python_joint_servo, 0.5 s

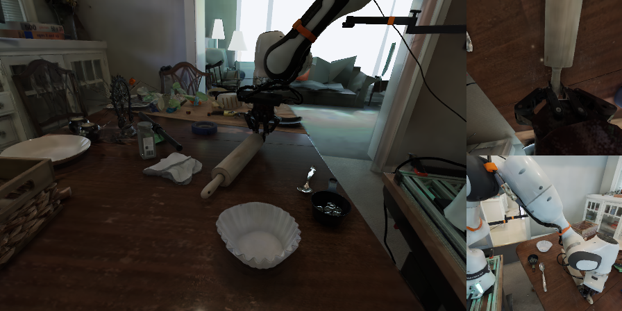R joints -43 31 14 -114 -12 144 79, 532 -297 30, -1 1 -100, 98 -19 -1, 24. Camera 452 530 334, 19 -89 -42, -97 -23 5
arm.servo_j([-0.746, 0.542, 0.241, -1.987, -0.205, 2.512, 1.377])
arm.gripper.move(0.024)

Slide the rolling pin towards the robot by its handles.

arm.servo_j([-0.750, 0.542, 0.244, -1.991, -0.205, 2.512, 1.377])
arm.gripper.move(0.000)
